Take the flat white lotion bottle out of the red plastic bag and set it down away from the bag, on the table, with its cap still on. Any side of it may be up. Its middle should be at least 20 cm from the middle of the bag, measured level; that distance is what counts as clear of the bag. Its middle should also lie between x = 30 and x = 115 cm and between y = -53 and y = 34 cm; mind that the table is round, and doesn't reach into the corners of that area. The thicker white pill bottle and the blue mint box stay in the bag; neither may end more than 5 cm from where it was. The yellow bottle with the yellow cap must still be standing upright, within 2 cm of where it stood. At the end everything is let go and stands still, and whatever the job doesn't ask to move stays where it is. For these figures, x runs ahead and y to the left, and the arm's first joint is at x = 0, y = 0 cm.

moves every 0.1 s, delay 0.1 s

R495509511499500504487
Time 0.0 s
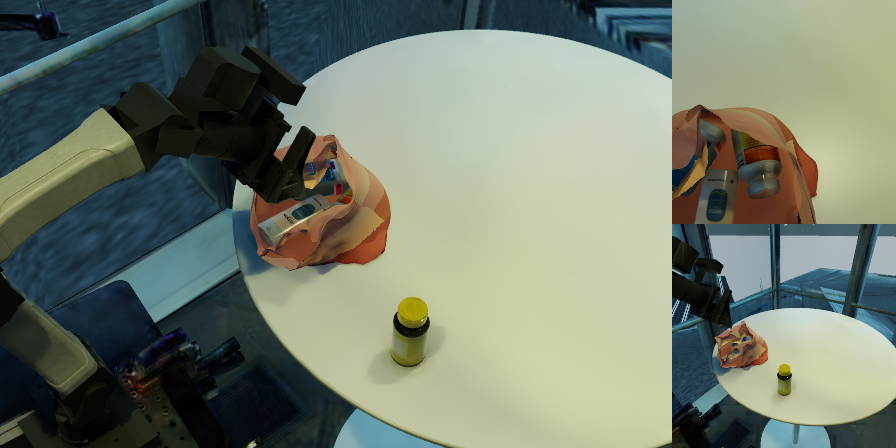C549 R479718454560565546563498422074

R490518522499501508487
R489520523498501509500
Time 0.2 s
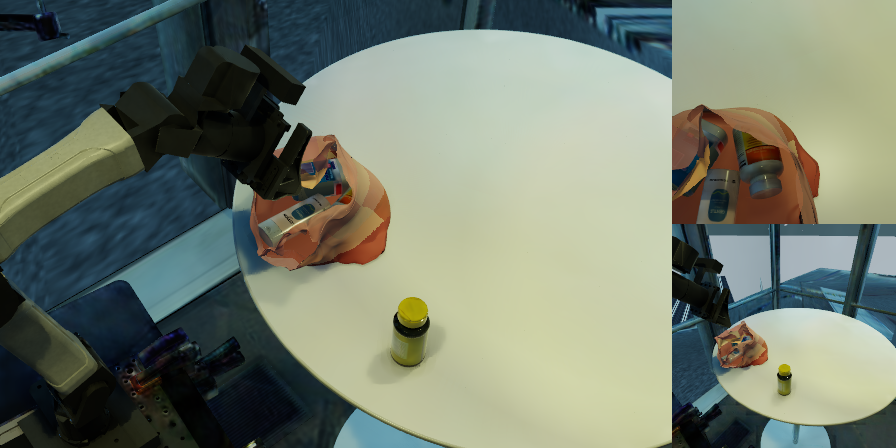C549 R478719457558566548564499423059

R490530523497503512500
R490534523496505514500
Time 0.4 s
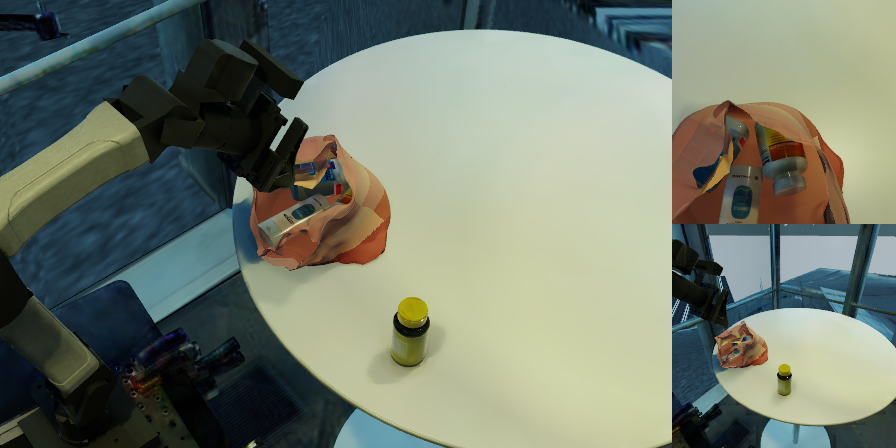C549 R476722461555569547564502423061

R488536525496505515500
R489542521496505514500
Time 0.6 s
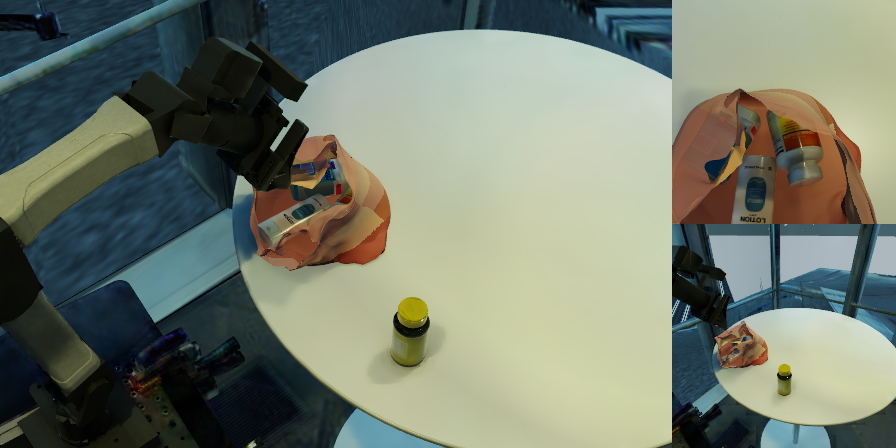C549 R474727465550574546563505423061

R492544516497504512500
R493545512497504511500
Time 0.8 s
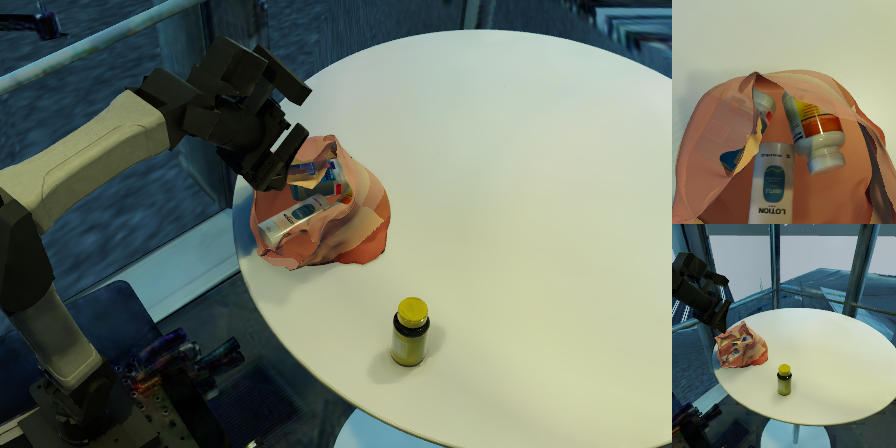C549 R473731468548575546562508422061

R491546507495503511500
R491546503495502511500
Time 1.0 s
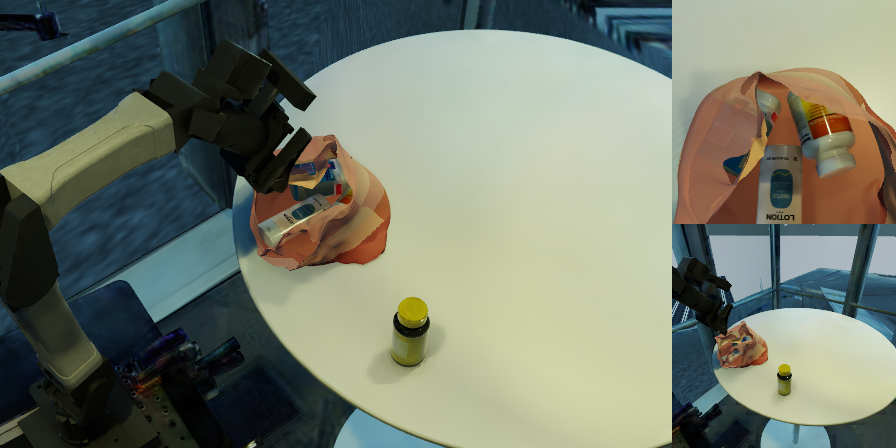C549 R473736470546577544560510421061

R492541501496501509500
R492538500496501508500
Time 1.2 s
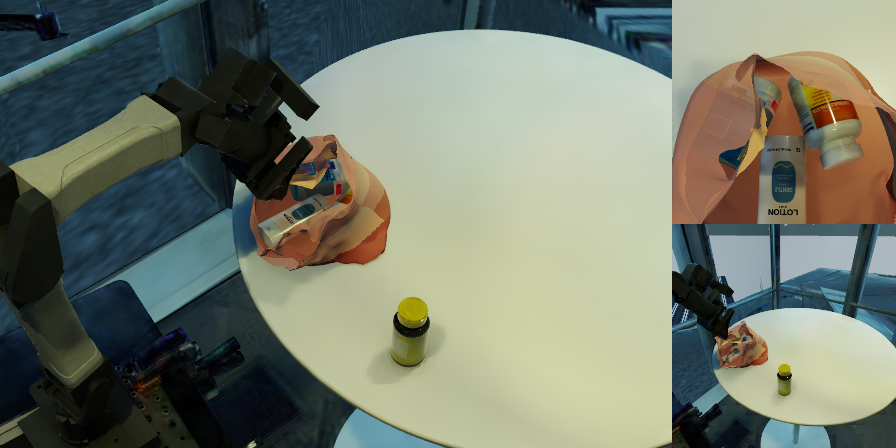C549 R473739470545578543559511420061

R492535499496500508500
R493533498496500507500
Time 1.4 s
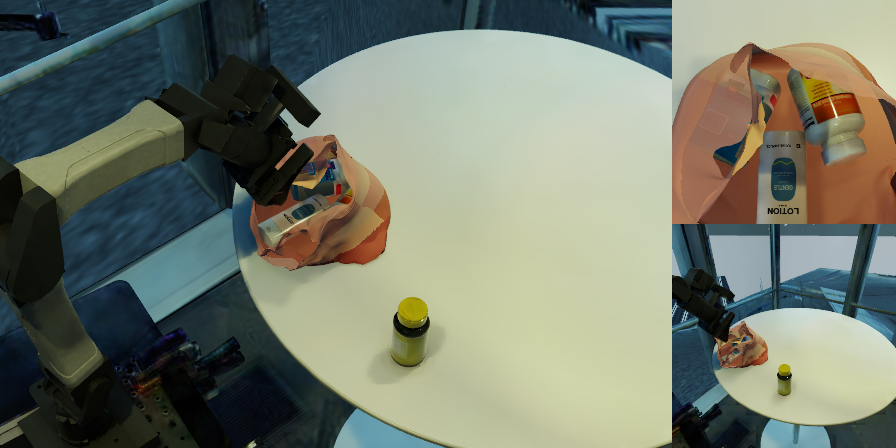C549 R473742470544579543559511420061

R493531498496500507500
R493530497496500507500
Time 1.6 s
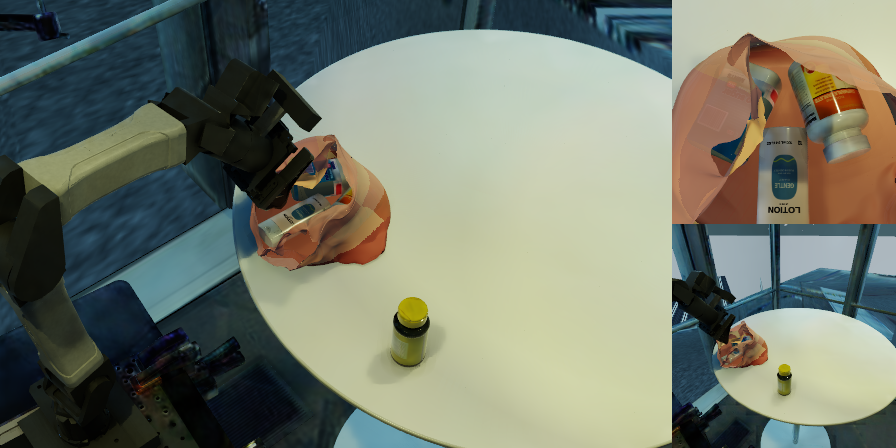C549 R473744471543579543559512420061

R493530497496500507500
R493530497496501507500
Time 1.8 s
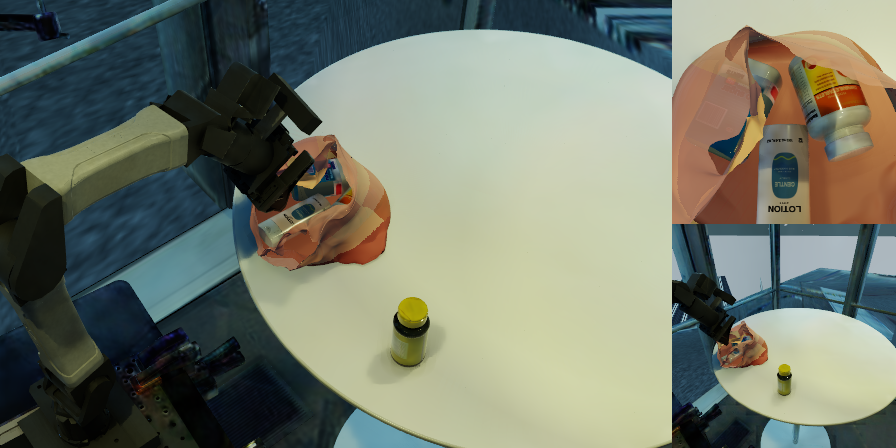C549 R472745471542580543559512420061

R494528496496501507500
R494525496496501506500
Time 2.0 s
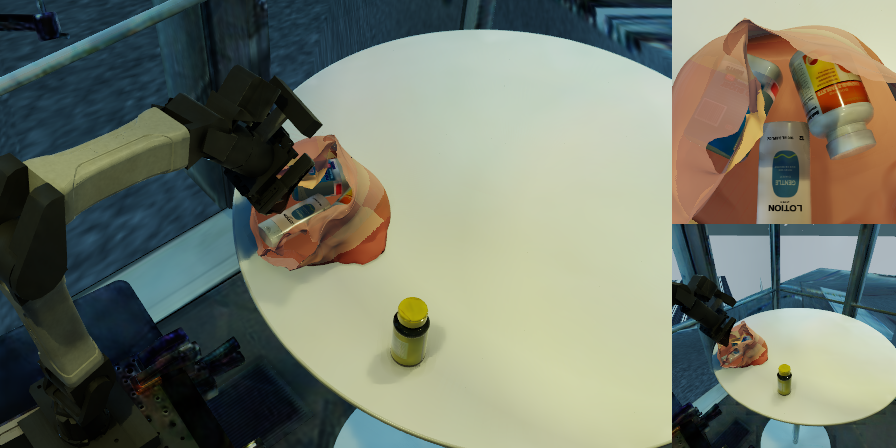C549 R472747471542580543558512420061

R494522496496500506500
R494521496496500506500
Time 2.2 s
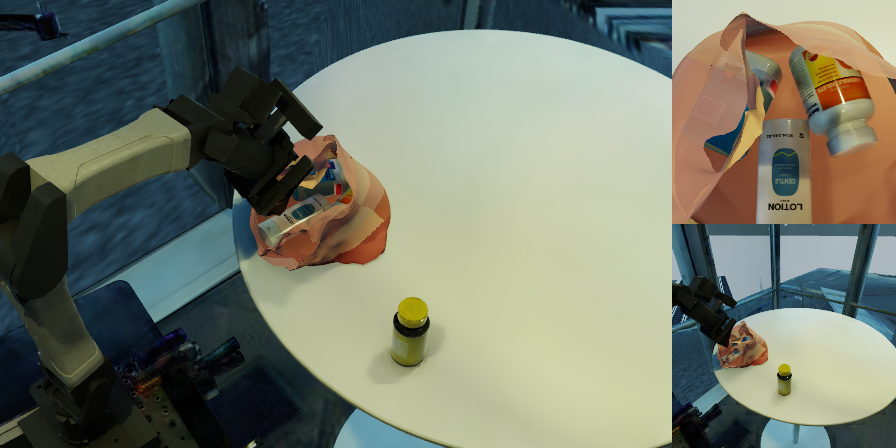C549 R472747471542580543558513420061

R494521496496500505500
R494521496496500505500
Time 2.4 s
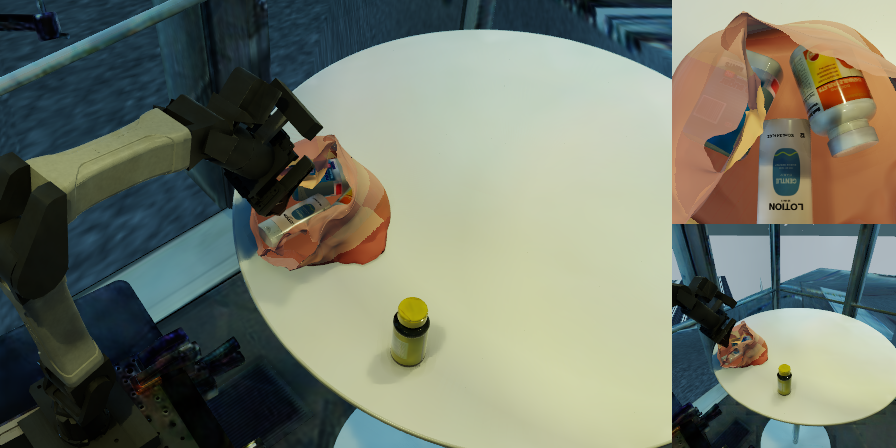C549 R472748471541581543558513420061

R495517496496500504500
R497510498498501503500
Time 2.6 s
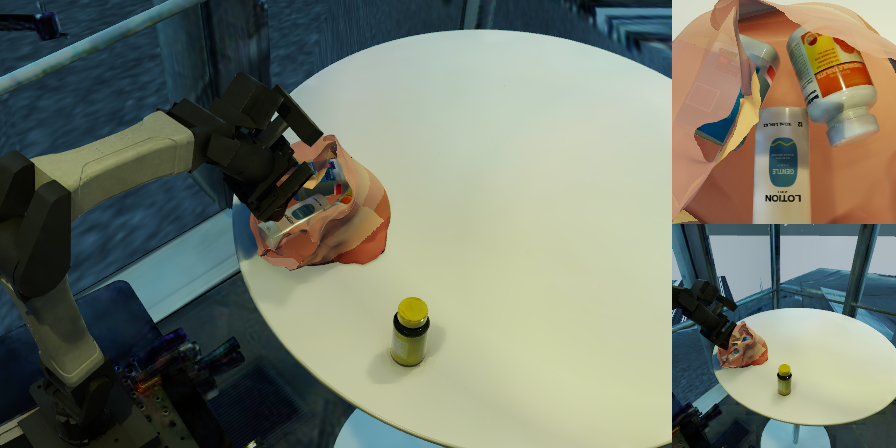C549 R471751470539583540558512420061

R498503499
R499501499
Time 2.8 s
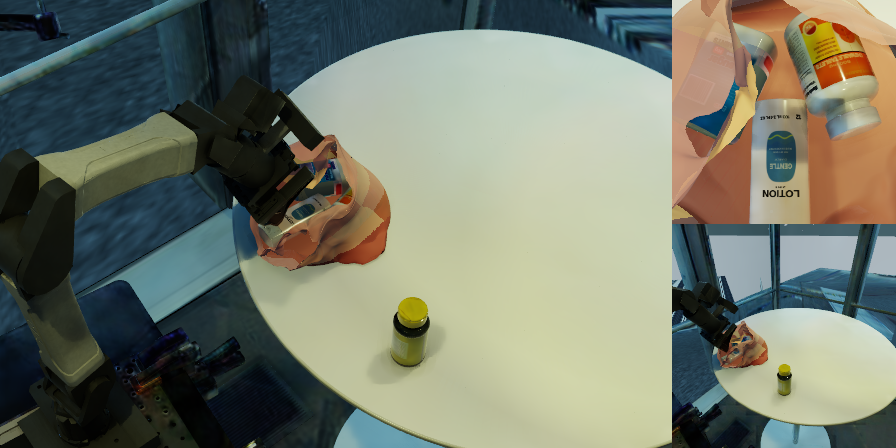C549 R471752470538583540558513419061

hold
hold
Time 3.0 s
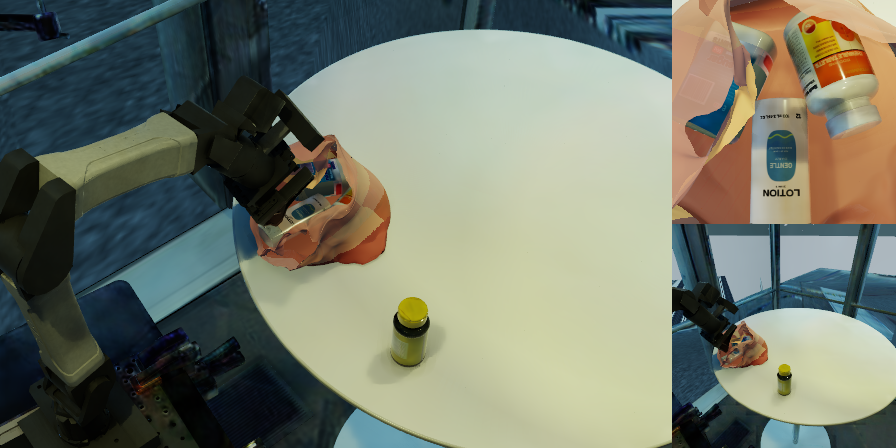C549 R471752470538583540557513419061

R504513505
R508525512500499500500
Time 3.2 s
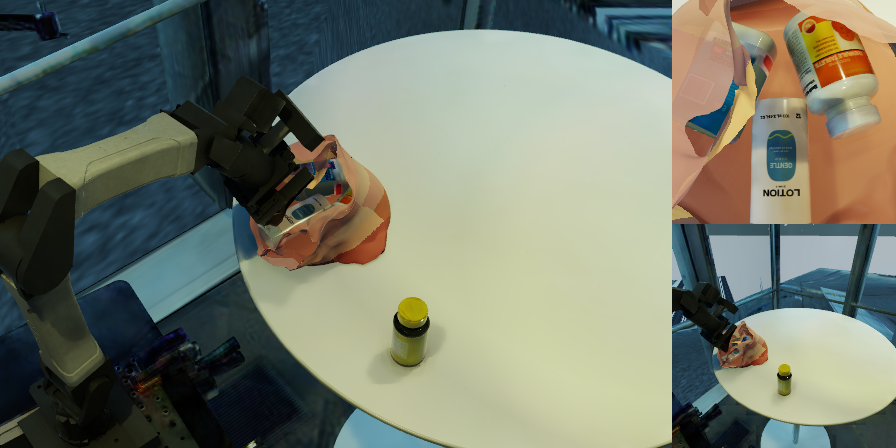C549 R471752471538583540557513419061

R512535516
R510534514
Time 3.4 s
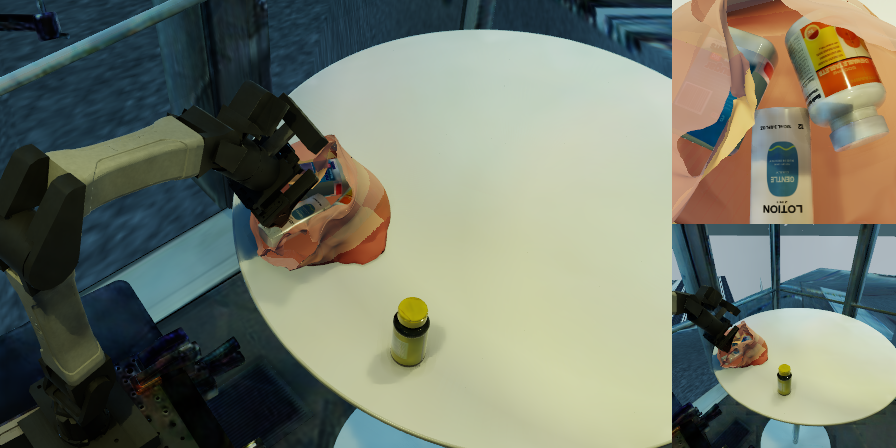C549 R474758473538583541557513419061

R507523510499498501500
R507516510
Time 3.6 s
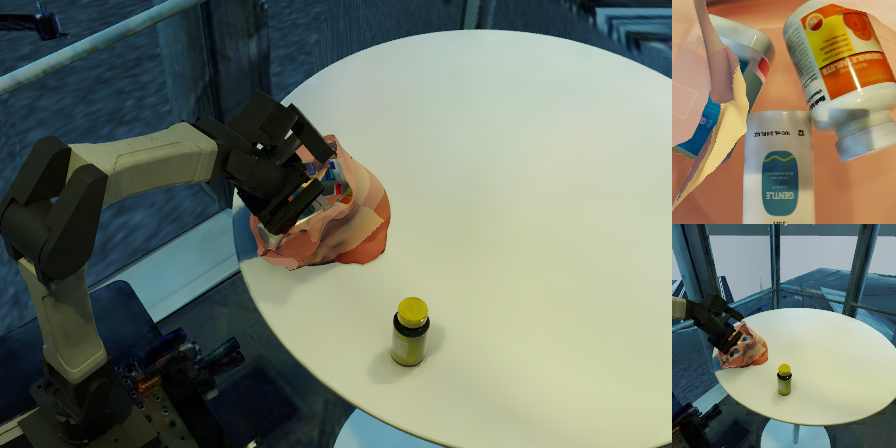C549 R475764475537584539557513419061

R508513510
R508513510
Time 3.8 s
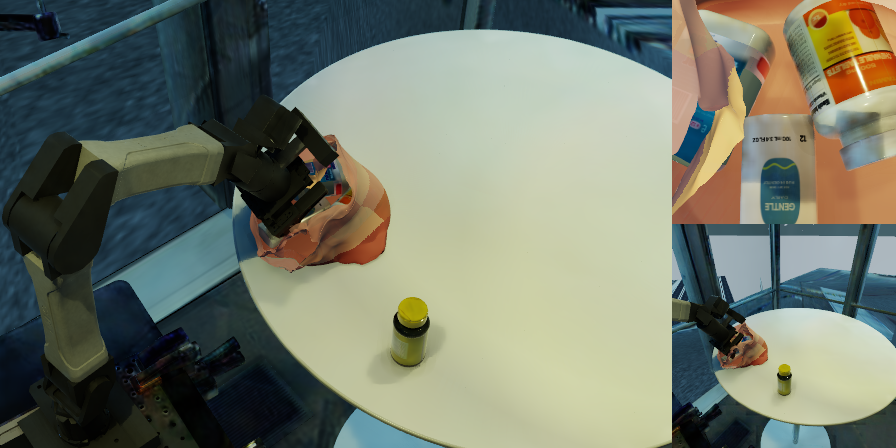C549 R476766476537584540557513419061

R506510508
R506508507
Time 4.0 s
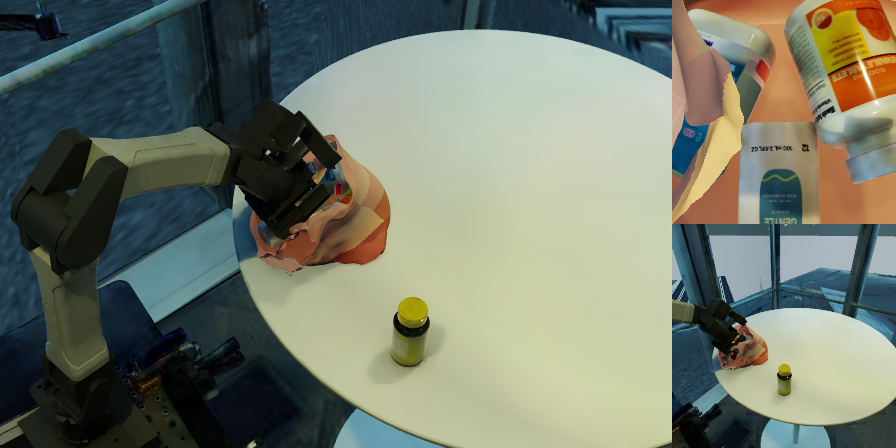C549 R477769477537584540557513419061

R506506507
R506506506
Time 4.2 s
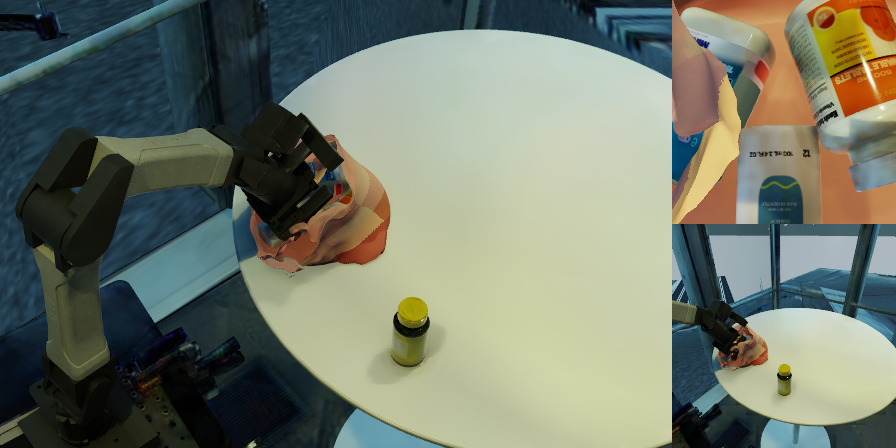C549 R477770478537584540557513419061

R506505506
R506505506
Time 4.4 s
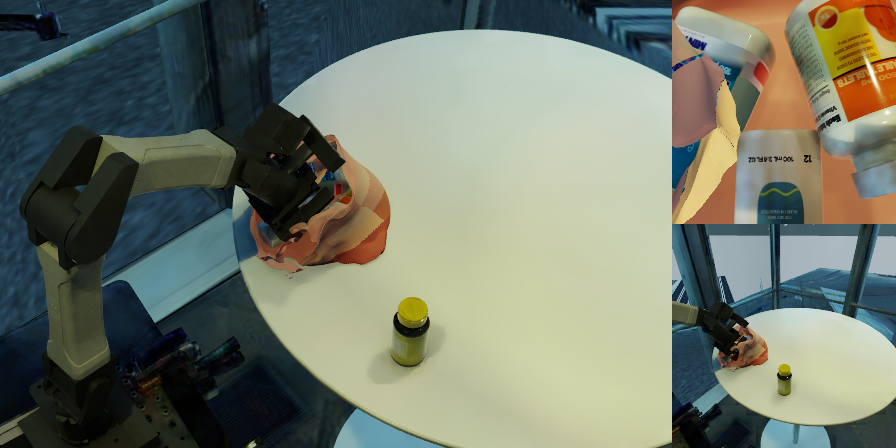C549 R478771479536584540557513419061

R506504507
R506502506
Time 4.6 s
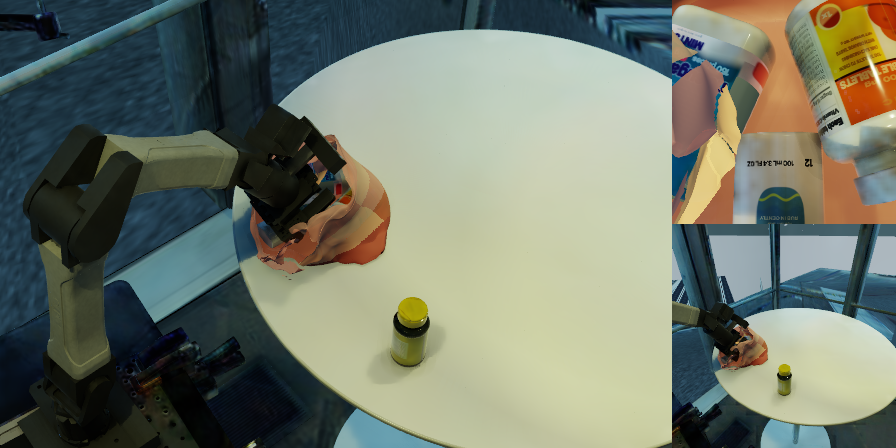C549 R478772479536584540557513419061

R505499505
R505497505
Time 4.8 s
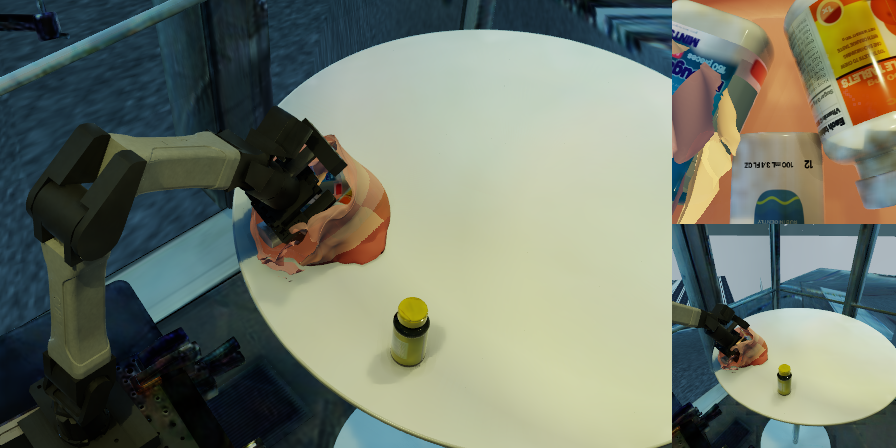C549 R478773479536585539557513419061

R505496505
R505496504
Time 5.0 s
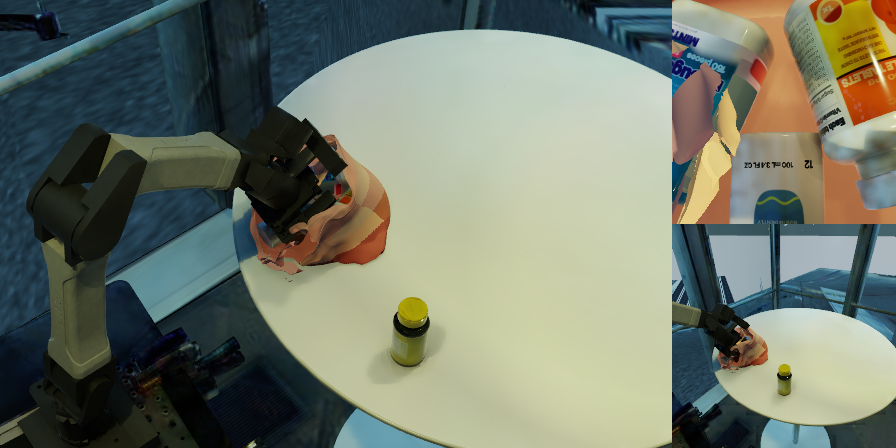C549 R478773479536585539557513419061

R505496504
R505496504
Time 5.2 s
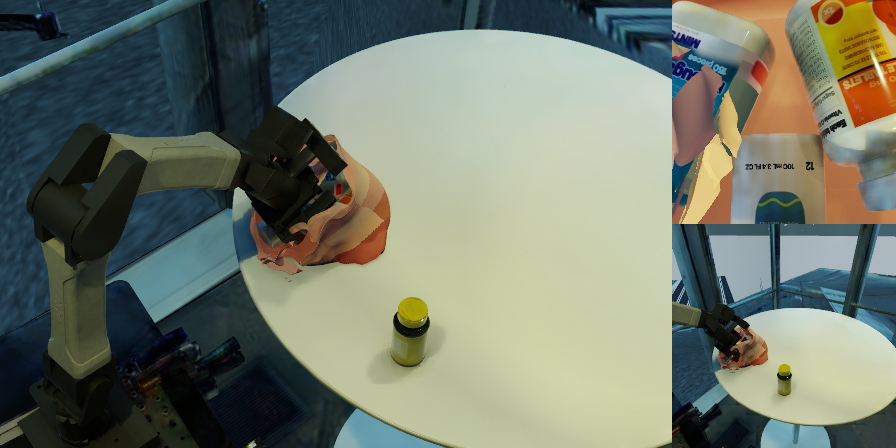C549 R478773479536584540558513419061

R504496503
R504496503
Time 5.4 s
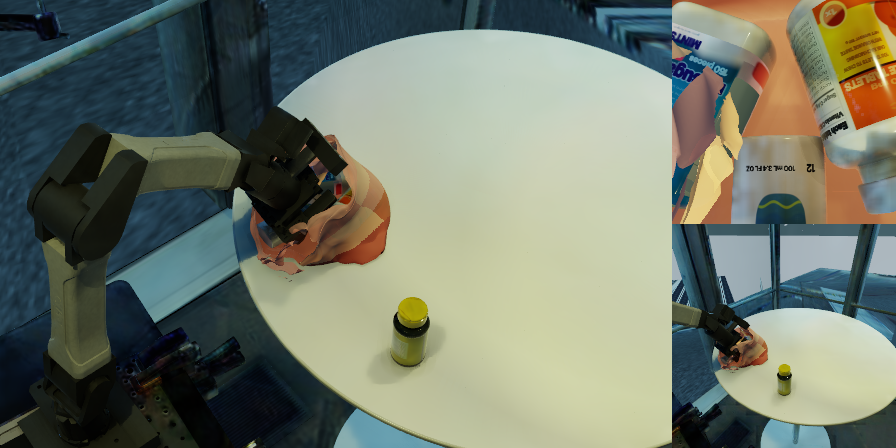C549 R478773479536585540558513420061

R504495503
R503496503
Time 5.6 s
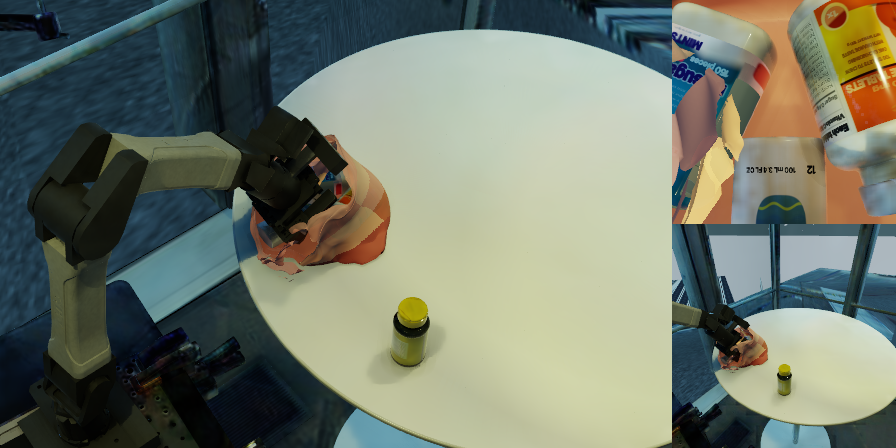C549 R479773480536584540559513420061

R502497502
hold
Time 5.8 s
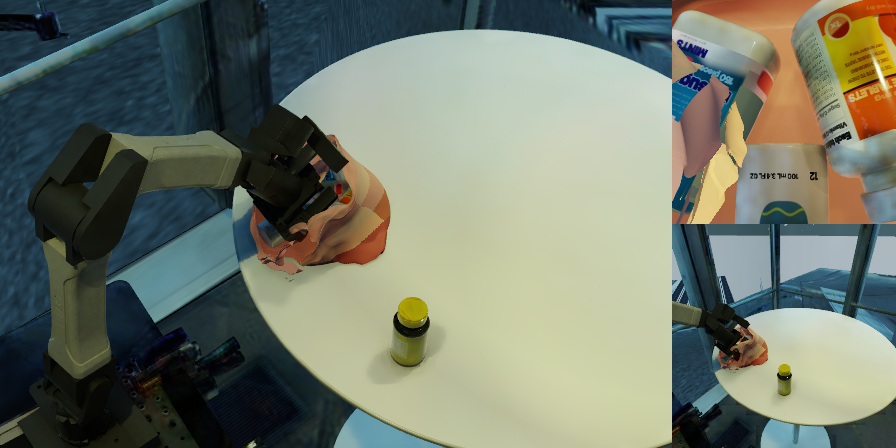C549 R479773480536584541559513420061

hold
hold
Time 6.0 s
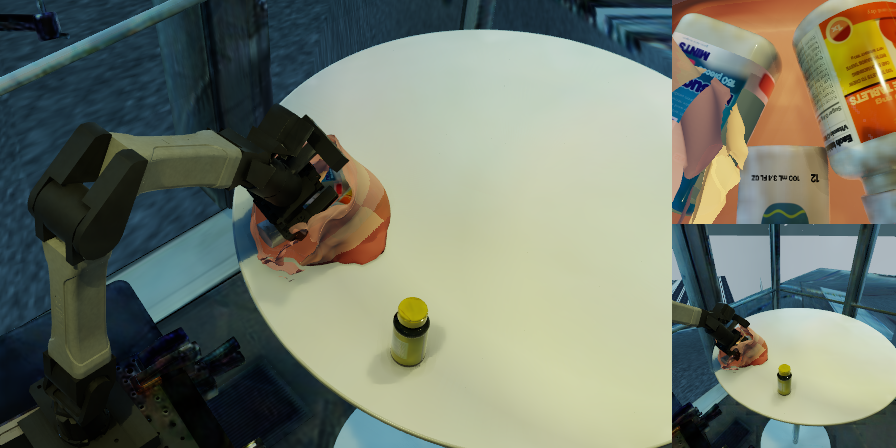C549 R479772480537584541559513420061

hold
R500500500500501500467
R500500500500501500467
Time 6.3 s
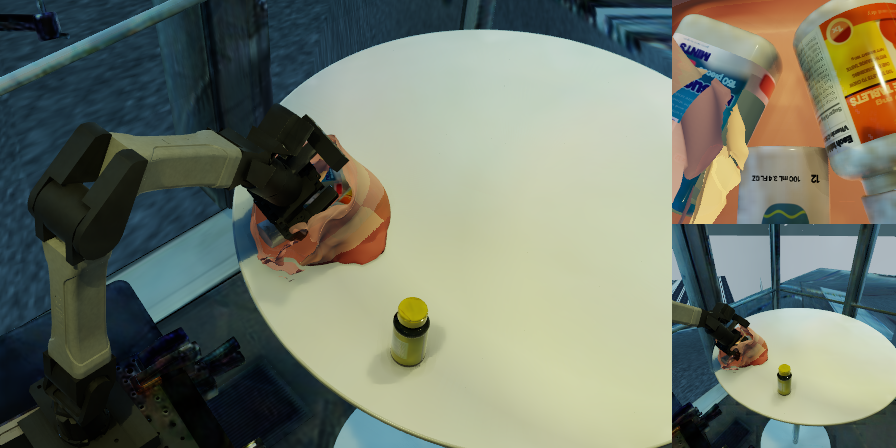C549 R479772480536584541559513420047

R500500500500501500481
R500500499500501500487
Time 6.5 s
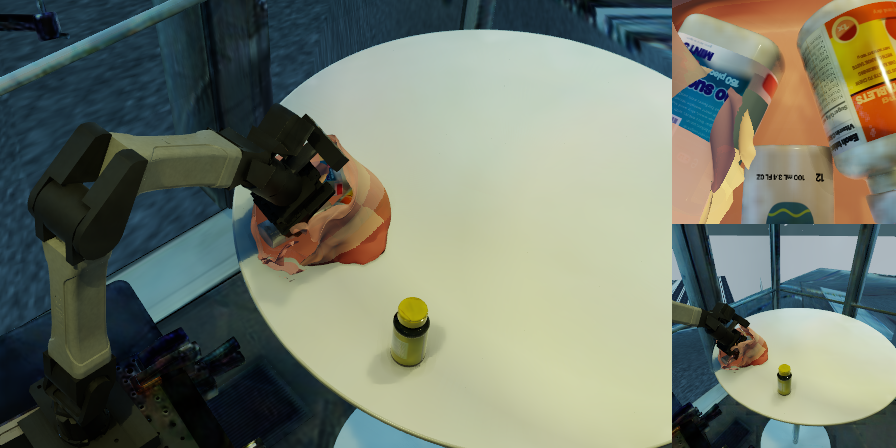C549 R479772480536584541559513420041

R500500499500501500488
R500500499500501500488
R502493499501501498490
R504485498503502497490
R508475495505503495490
R511465492506504493490
